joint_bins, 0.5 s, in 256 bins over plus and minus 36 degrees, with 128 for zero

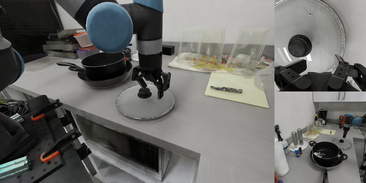R joints -234 -72 125 -144 -90 -43, 385 -294 71, 0 0 -100, -18 -98 0, 64. Camera 0 -468 350, 72 44 -54, 47 -88 -9

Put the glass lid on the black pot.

135 120 126 138 128 135 192
